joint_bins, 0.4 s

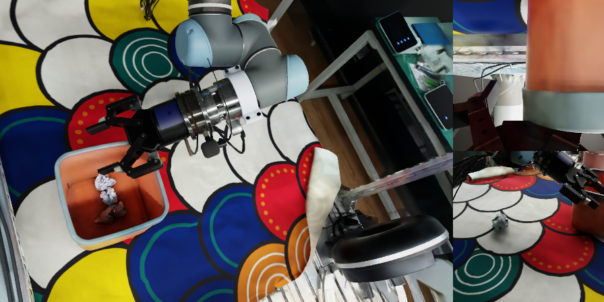R joints -5 -69 107 -133 -153 -97, 560 -245 135, -2 -89 -45, 100 -2 0, 76. Camera 773 -317 659, -24 50 -83, 39 83 39

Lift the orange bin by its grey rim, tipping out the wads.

128 128 129 125 128 125 98
